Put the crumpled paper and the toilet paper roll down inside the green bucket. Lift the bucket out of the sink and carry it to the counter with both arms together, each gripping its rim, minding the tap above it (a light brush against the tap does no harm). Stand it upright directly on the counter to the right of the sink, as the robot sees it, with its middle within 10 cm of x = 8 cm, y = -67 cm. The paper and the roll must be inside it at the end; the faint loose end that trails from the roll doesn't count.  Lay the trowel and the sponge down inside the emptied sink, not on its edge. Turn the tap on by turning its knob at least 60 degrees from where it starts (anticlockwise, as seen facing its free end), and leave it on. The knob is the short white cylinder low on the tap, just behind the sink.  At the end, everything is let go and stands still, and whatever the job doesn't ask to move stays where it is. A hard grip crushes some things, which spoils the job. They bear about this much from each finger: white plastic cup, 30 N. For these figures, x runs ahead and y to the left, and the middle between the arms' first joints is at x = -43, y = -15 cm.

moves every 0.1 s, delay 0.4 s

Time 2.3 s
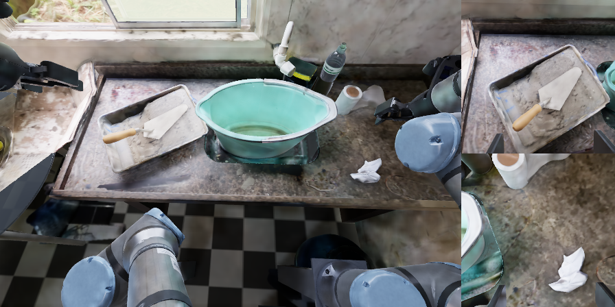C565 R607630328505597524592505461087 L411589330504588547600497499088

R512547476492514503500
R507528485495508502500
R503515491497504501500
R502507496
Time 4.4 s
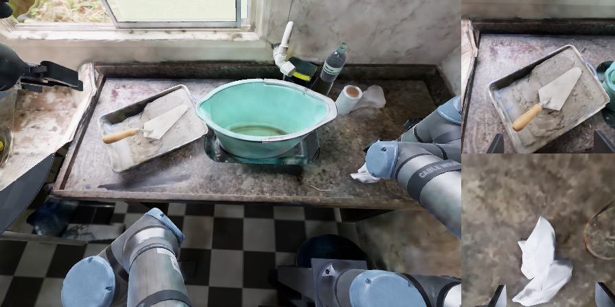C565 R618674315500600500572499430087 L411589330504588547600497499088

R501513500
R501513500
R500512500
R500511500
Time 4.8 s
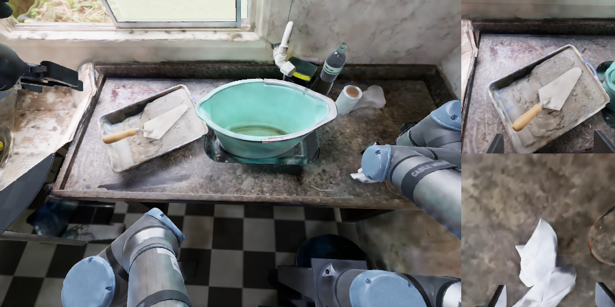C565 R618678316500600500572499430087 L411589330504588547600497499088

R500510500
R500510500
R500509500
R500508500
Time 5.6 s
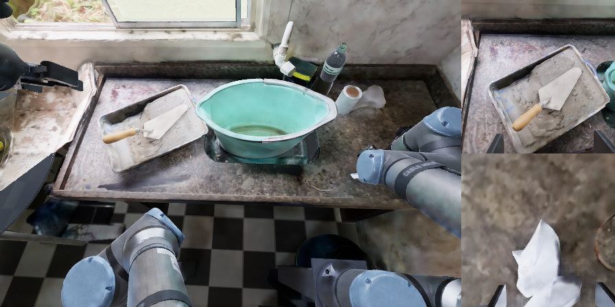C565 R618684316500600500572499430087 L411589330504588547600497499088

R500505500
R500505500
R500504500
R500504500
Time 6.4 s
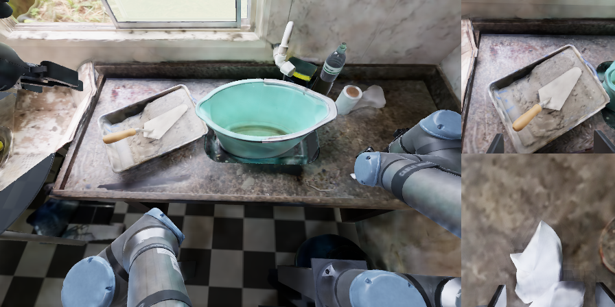C565 R618686316500600500572499430087 L411589330504588547600497499088

R500504500
R500503500
R500502500
hold
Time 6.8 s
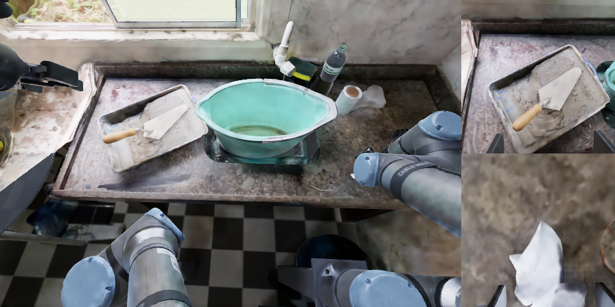C565 R618687316500600500572499430087 L411589330504588547600497499088

hold
hold
hold
R500501500
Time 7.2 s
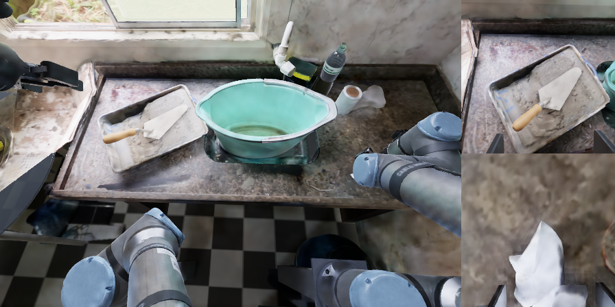C565 R618688316500600500572499430087 L411589330504588547600497499088

hold
R500501500500500500460
R500501500500500500460
R500500500500500500460
R500500500
R500500500500500500460
R500500500500500500460
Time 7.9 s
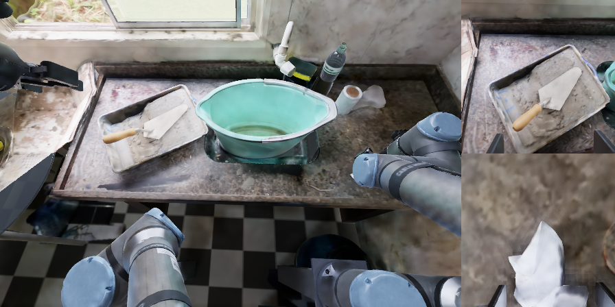C565 R618688316500600500572499430087 L411589330504588547600497499088

R500500500500500500460
R500500500500500500460
hold
hold
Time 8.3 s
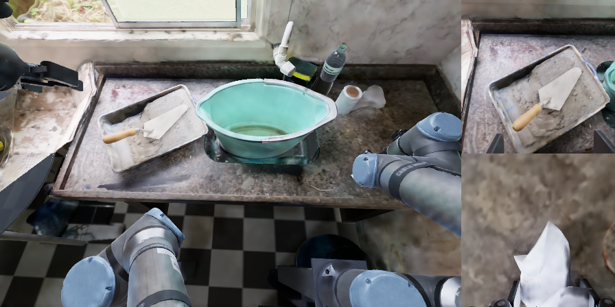C565 R618688316500600500572499430062 L411589330504588547600497499088

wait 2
R500494500
R500488500
R500482500
R500477501
R500475501
R500474501
R500474501
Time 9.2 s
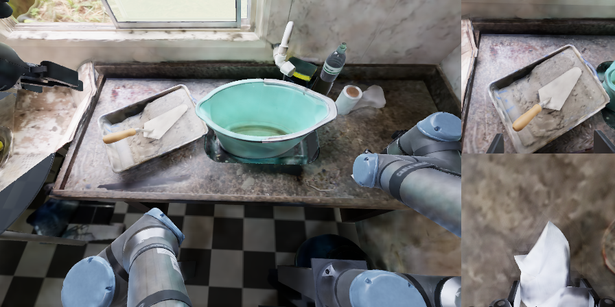C565 R618688315500600499572499430062 L411589330504588547600497499088

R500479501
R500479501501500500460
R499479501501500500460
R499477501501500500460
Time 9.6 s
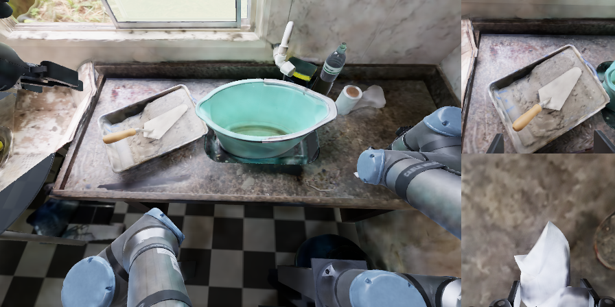C565 R618682315500600499572499430060 L411589330504588547600497499088

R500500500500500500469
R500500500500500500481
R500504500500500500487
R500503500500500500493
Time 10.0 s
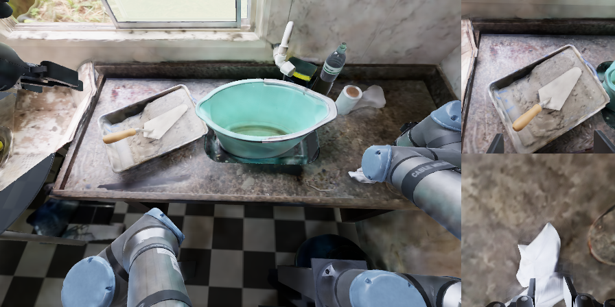C565 R618677315500600500572499430025 L411589330504588547600497499088

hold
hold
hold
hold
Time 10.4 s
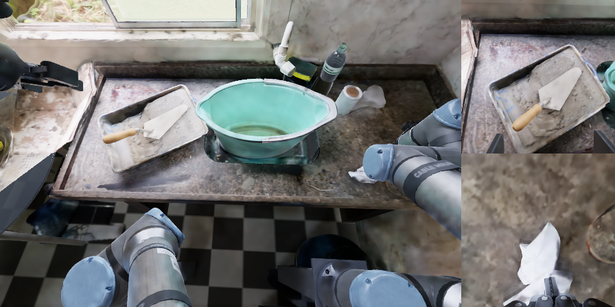C565 R618676315500600500572500430001 L411589330504588547600497499088

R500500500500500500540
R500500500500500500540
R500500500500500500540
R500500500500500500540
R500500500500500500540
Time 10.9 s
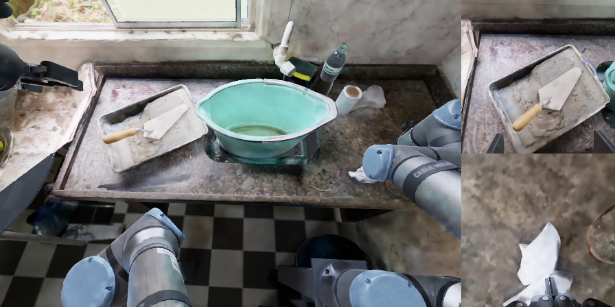C565 R618677315500600500572500430000 L411589330504588547600497499088

R500500500500500500540
R500500500500500500540
R500500500500500500540
R500500500500500500540
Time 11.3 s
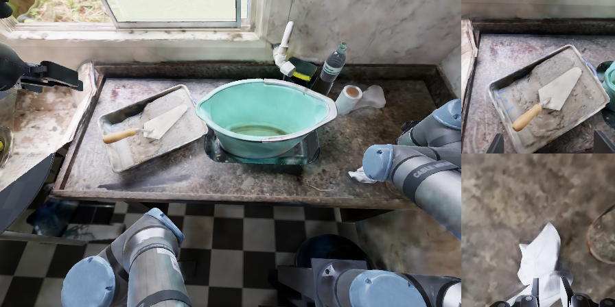C565 R618677315500600500572500430031 L411589330504588547600497499088

R500500500500500500527
R500500500500500500514
R500500500500500500508
hold
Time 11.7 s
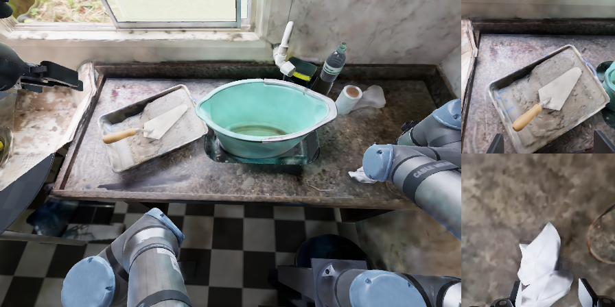C565 R618677315500600500572500430067 L411589330504588547600497499088

hold
hold
hold
hold
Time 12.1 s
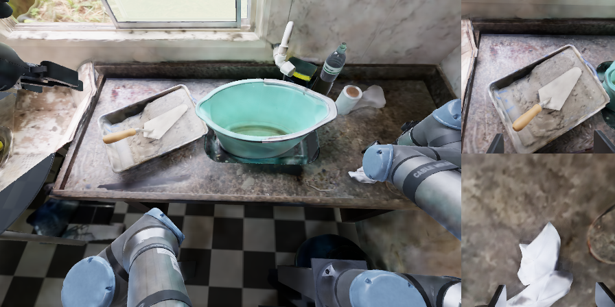C565 R618677315500600500572500430087 L411589330504588547600497499088

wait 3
R500505500
R500510500
R500514500
R500516500
R500516500
R499515500
R499513500
R499512500
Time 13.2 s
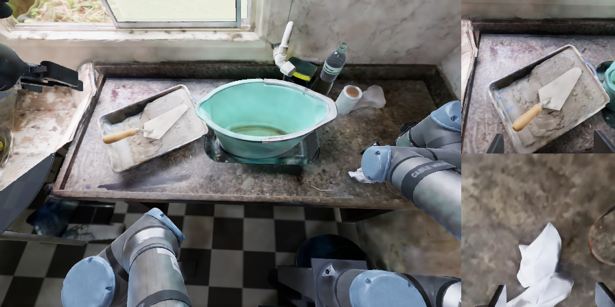C565 R618679315500600500572500430087 L411589330504588547600497499088

R500511500
R500510500
R500509500
R500508500
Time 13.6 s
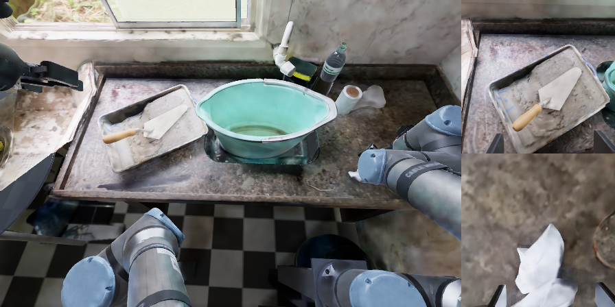C565 R618682315500600500572500430087 L411589330504588547600497499088

R500508500
R500507500
R500506500
R500505500
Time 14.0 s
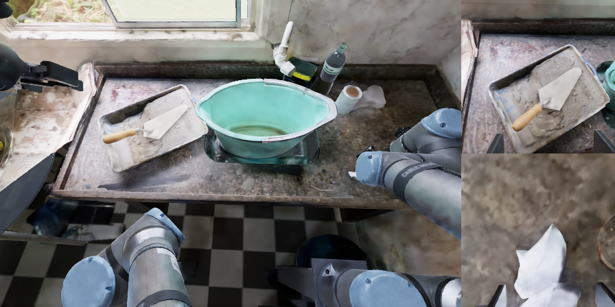C565 R618685316500600500572500430087 L411589330504588547600497499088

R500505500
R500505500
R500504500
R500504500
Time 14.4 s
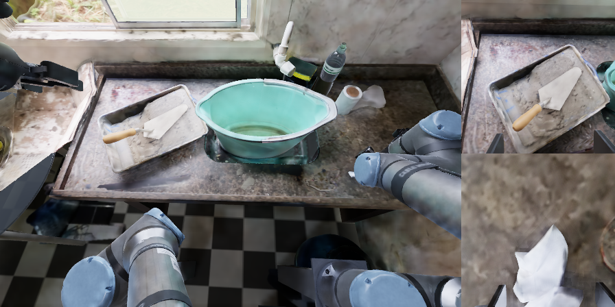C565 R618686316500600500572500430087 L411589330504588547600497499088

R500504500
R500504500
R500504500
R500504500
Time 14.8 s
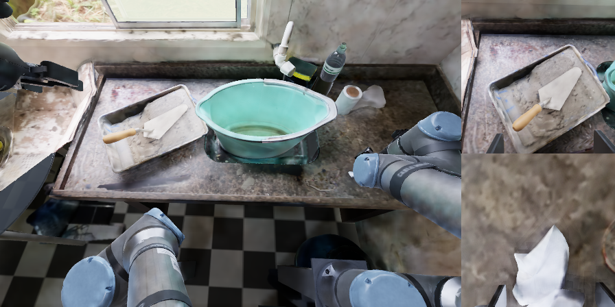C565 R618687316500600500572500430087 L411589330504588547600497499088

R500504500
R500504500
R500503500
R500502500
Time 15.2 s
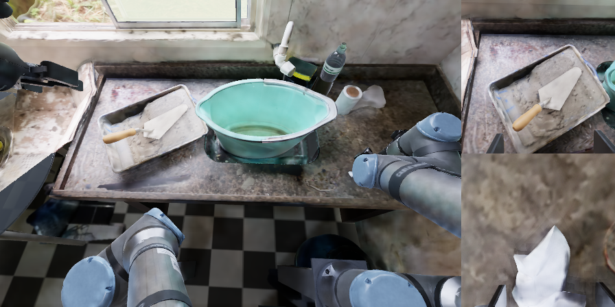C565 R618688316500600500572500430087 L411589330504588547600497499088

R500501500500500500460
R500501500500500500460
R500500500500500500460
hold
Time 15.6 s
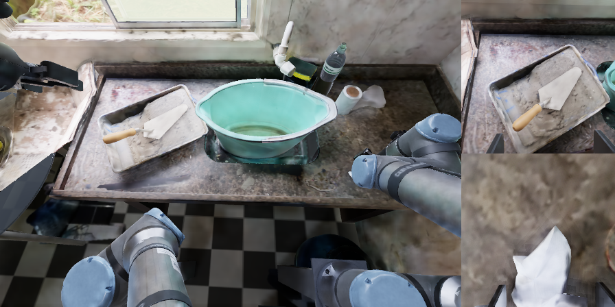C565 R618689316500600500572500430087 L411589330504588547600497499088

R500500500500500500460
R500500500500500500460
R500500500500500500460
R500501500500500500460
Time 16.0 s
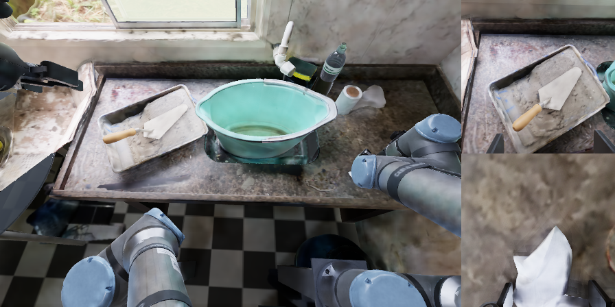C565 R618689316500600500572500430073 L411589330504588547600497499088

R500501501500500500460
R500495500500500500460
R500500500
hold
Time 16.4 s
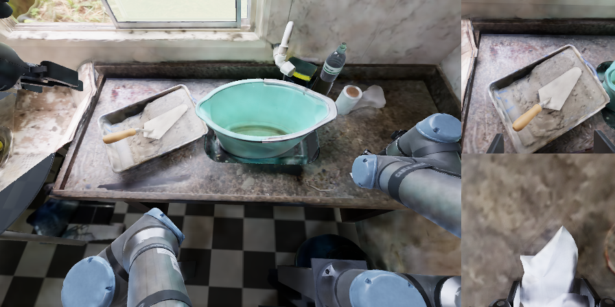C565 R618689316501600500572500430063 L411589330504588547600497499088

hold
hold
R500494501
R500488501
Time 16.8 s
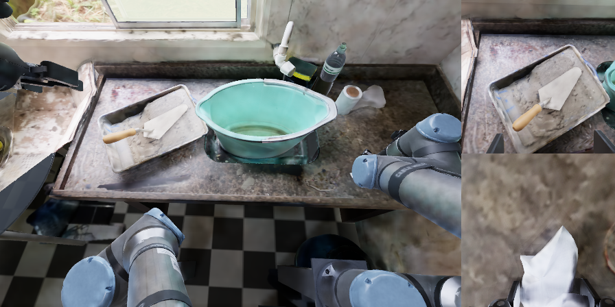C565 R618689316501600500572500430063 L411589330504588547600497499088

R500482500
R500477501
R500475500
R500474500
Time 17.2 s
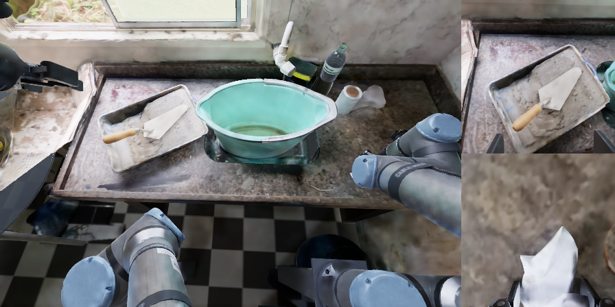C565 R618689316501600500572500430063 L411589330504588547600497499088

R500474500
R500479500
R499479501
R499478501
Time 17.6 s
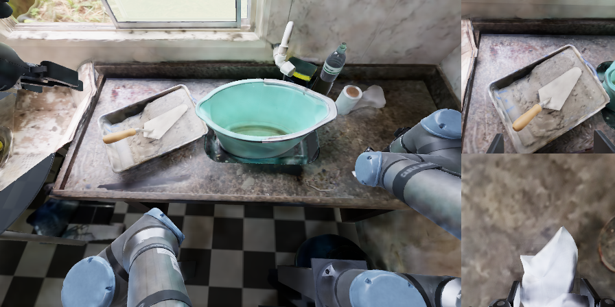C565 R618684316501600500572500430063 L411589330504588547600497499088

R499476501
R499475500
R499474500
R499474500
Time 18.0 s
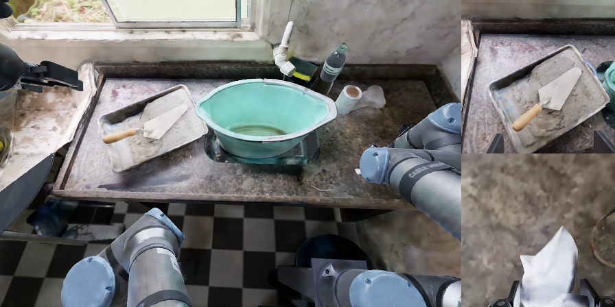C565 R618679316501600500572500430063 L411589330504588547600497499088

R498473500
R499479500
R499478500
R499478500
